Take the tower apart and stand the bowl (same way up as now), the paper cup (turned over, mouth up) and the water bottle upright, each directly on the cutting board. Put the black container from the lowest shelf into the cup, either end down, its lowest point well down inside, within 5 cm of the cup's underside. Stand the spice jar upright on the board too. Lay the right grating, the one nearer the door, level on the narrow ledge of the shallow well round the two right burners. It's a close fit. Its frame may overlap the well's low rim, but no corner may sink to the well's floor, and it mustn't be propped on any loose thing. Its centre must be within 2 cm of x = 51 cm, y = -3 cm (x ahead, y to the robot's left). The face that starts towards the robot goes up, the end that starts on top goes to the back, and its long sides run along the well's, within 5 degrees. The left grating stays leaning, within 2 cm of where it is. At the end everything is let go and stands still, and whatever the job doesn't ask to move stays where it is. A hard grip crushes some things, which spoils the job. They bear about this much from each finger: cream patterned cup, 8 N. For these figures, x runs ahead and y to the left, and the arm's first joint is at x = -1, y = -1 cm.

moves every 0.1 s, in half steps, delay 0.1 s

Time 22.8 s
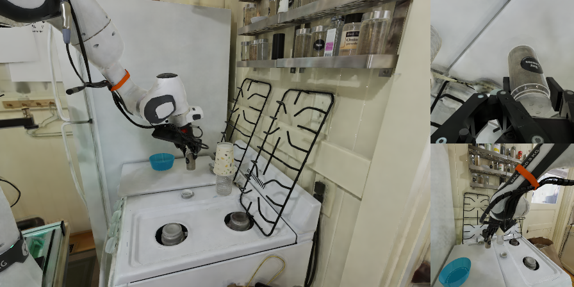C519 R477593465518594529415499553043e407473367

R510496660496526500490
R512502648496526500490
R518526604496520498490
R519550564496514498490
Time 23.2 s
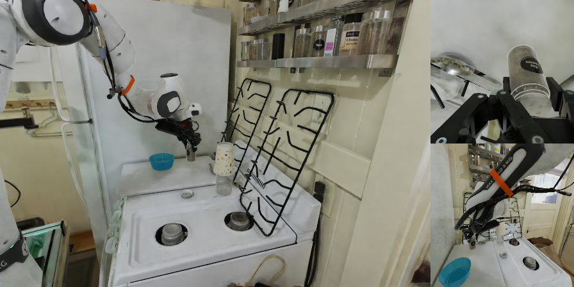C519 R476594485519594528420498560043e410480378

R522552528496510496490
R522540510498508496490
R520516506500506496490
R514498506500506496490
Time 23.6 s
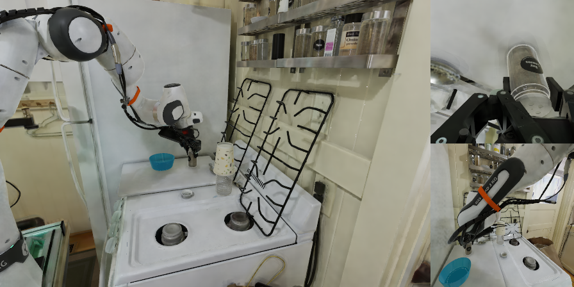C519 R477604491519595526422499563043e413487386

R508494500498504496490
R508494498498504496490
R506494498498504496490
R506494498498504496490
R506494498498504496490
R506494498498506496490
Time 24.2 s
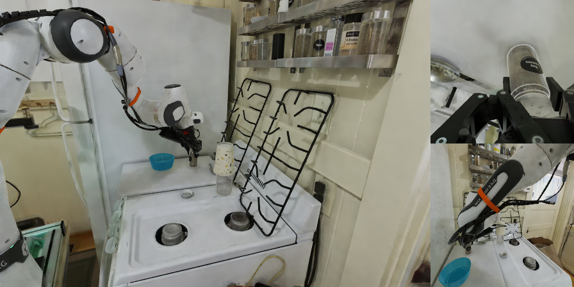C519 R478604491520594526422499563043e414488386

R506494498
R504494498
R504494498
R502494498
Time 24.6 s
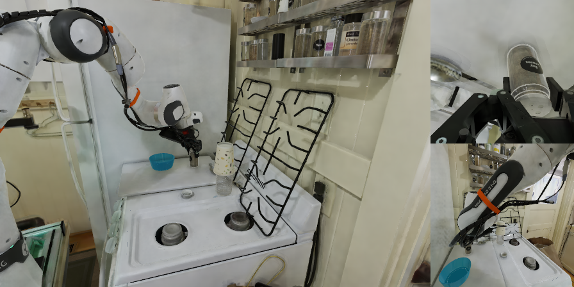C519 R478604491522594525423501564043e413488387

R502494498
R500494500
R498494500
R498496500500498502521
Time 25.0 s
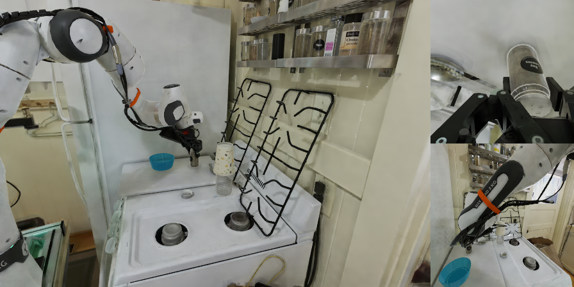C519 R479604491522594525424501565043e413488387

R496496500500498502521
R496496500500498502521
R496498498500498502515
R496500498500498502506
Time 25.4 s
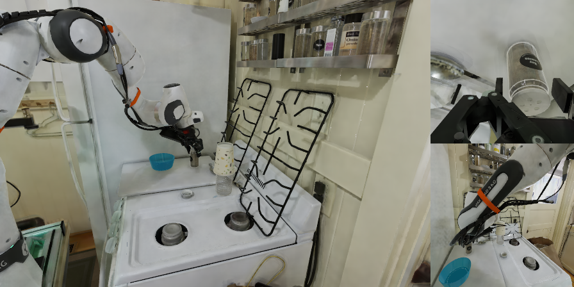C519 R479604491522594525424501565061e413488387

R496500496
R496500496
R498500496
R498500496
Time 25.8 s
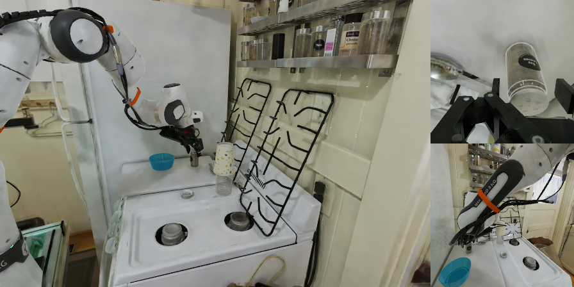C519 R479604491522594525424500564064e413488386

R498500496
R498500496
R496500498
R496500498
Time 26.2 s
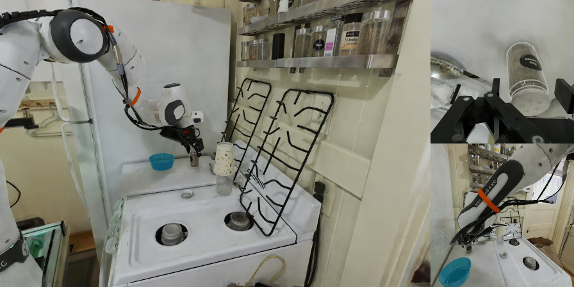C519 R479604491521594525423500564064e413488386

R496500498
R498500496
R498500496
hold
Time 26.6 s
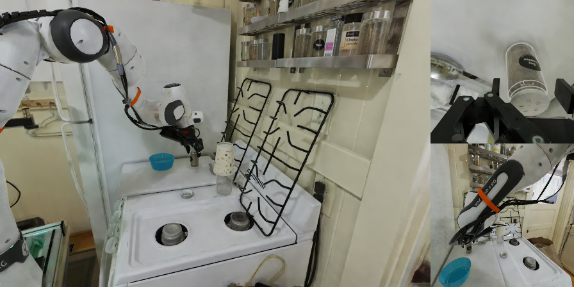C519 R479604491521594525423500564064e413488386

hold
hold
hold
hold
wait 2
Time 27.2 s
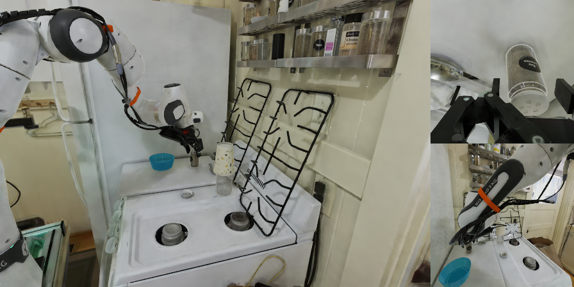C519 R478604491521594525423500564064e413487385

hold
R496484498
R492468496
R482432490
R472400482
R465388461496490500500
R461386439494480502500
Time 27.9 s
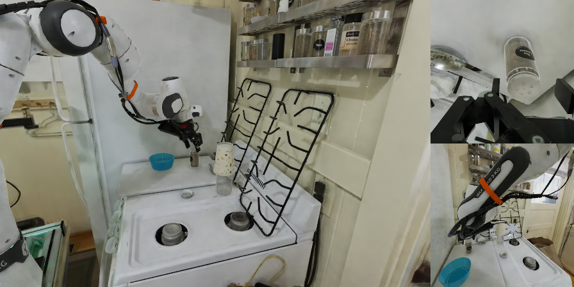C519 R477595490521594526423500563064e411483382

R468410398490460504508
R478432364486442504508
R486448340484430504513
R489456330482424504506
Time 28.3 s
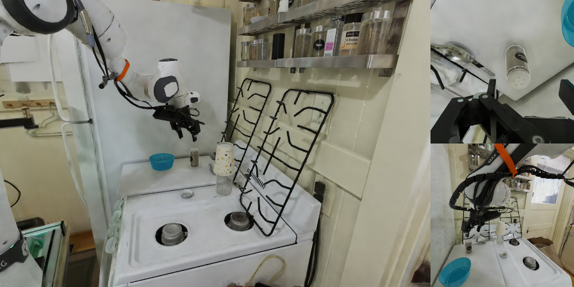C519 R473580475512596525409501542073e404473367

R493458332490426502511
R496458340496430500505
R510462346510440500507
R522466350520448500500
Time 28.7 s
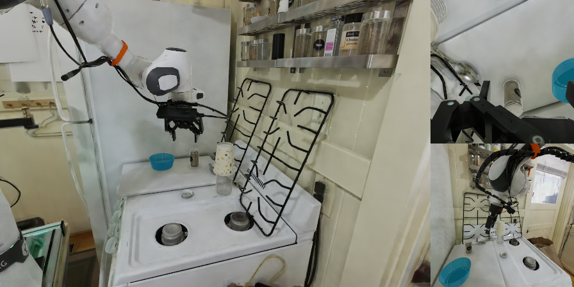C519 R474575453502597524400500510084e399468355

R542472353536460501500
R558478355548472501500
R572482363558482503500
R582486369566488503500
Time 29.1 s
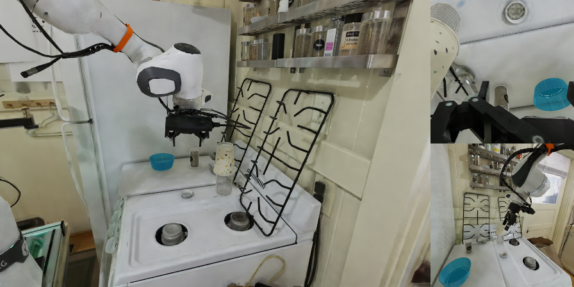C519 R479572431493591542401497489087e393465345

R584488391570496501500
R587492411570502499500
R583502443570512497500
R579514467568516495500
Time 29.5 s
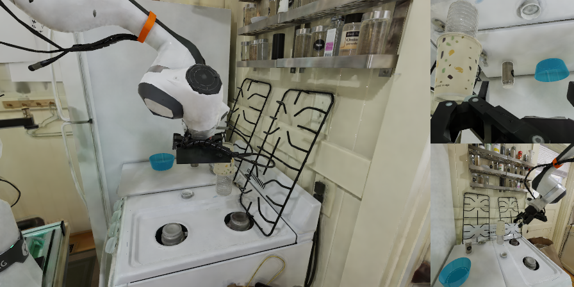C519 R491569412492564576401501489087e397465340

R574528499568526495500
R568538519568532495500
R565544535568538495500
R561546541566540495500
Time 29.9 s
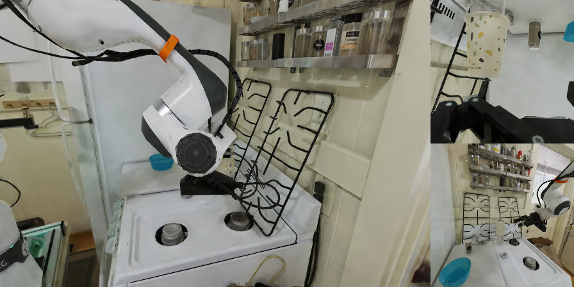C519 R498569413505534594400505504087e406467342

R557548541564540495500
R553548541562540495500
R545544533548530495500
R534542525536522497500
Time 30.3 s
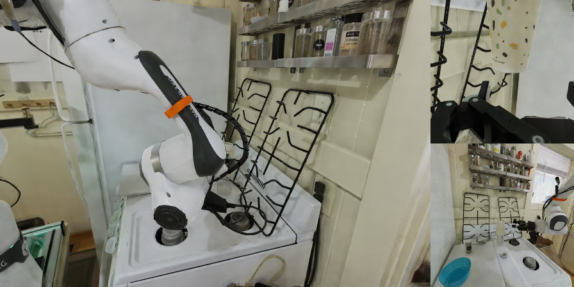C519 R505572419527499596404503527087e420473348

R526532516520512500500
R520522508510504502500e534528521
R518514506
R516510506
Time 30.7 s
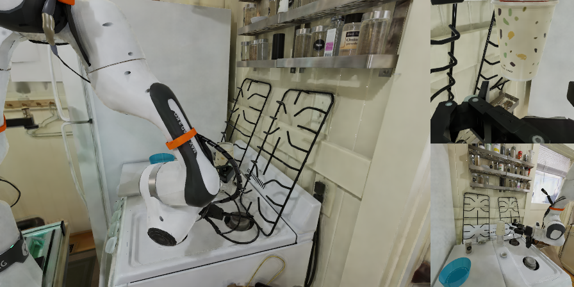C519 R507576421535487593407500536087e428479351

R512512508
R510514510
R508516510
R506516508
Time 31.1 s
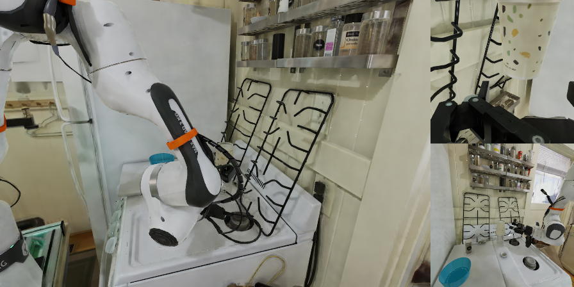C519 R508575421535486593407501536087e428479352

R504512504
R502506500
hold
hold
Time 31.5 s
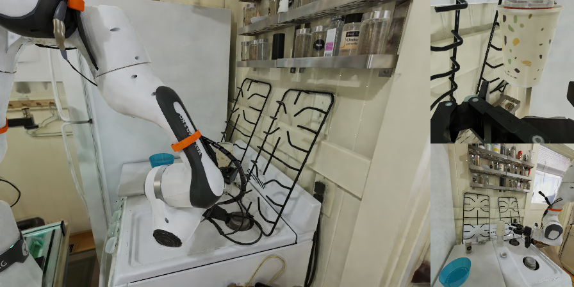C519 R509578422535487593406500535087e430480353

R496496498
R496496500
R496496500
R496496500
R496496498
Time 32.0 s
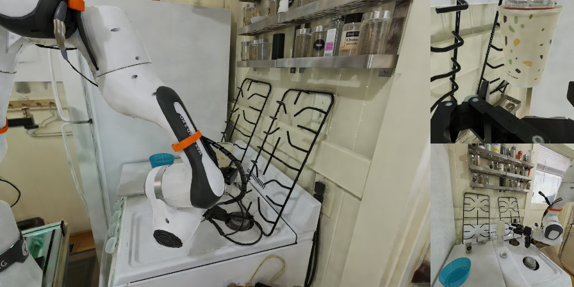C519 R509578422534487593406499535087e430481353

R498496498
R498496498
R500496498
R500496498
R500496498
R500496498
hold
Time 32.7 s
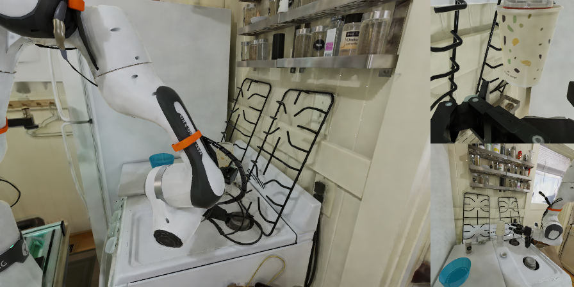C519 R508577422534487593406499534087e430480353

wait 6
R500502510
R502502520498498500500
R507502544498496500500
R513504564498494500500
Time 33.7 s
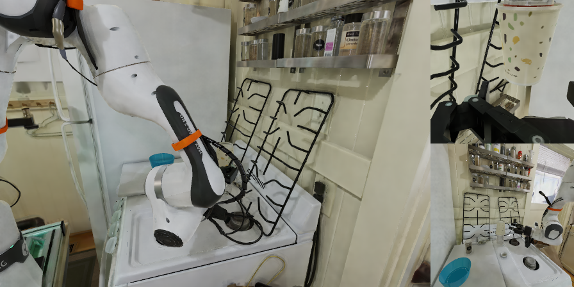C519 R508577422534487593406500534087e429480353

R521508578
R527516580e511526554
R533524575e515532560
R535532571
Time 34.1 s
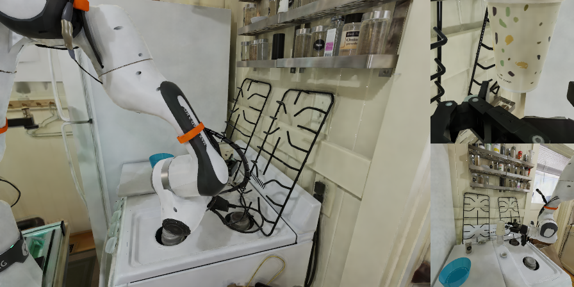C519 R509575432530486594405500530087e429481357

R535538565
R537538557
R535534545
R531530538e513532550
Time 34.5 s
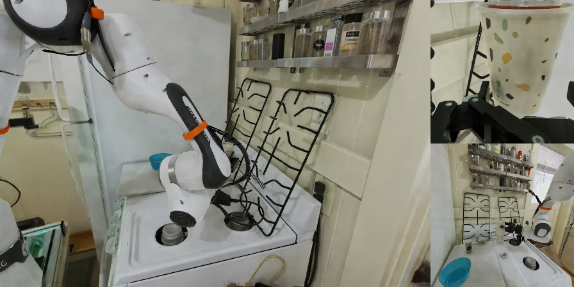C519 R511576439530487595405500530087e430483361

R526528528e509528542
R520524522
R518522518
R518520512
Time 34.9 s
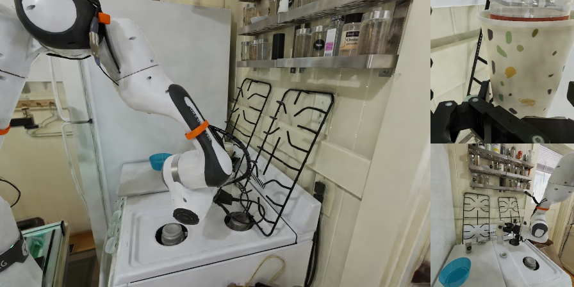C519 R512577442530487595405500530087e430485365

R518520510
R518520510
R512518510
R508514510
